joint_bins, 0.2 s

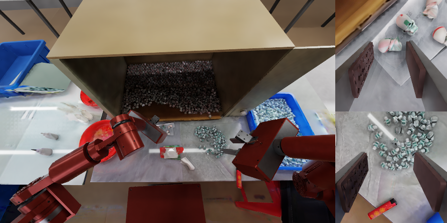R joints 159 -75 -104 -96 52 140 -2, 448 -274 143, 21 18 -96, 67 -74 0, 46. L joints -141 -110 152 -59 -28 82 -24, 571 4 21, 25 -22 -94, -64 -77 1, 33. Torso joints 584. Base. Camera 374 -52 589, 45 0 -89, -5 -100 -2

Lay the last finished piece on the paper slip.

128 128 128 128 128 128 128 125 128 128 128 128 128 128 128 103 128 128 128 128
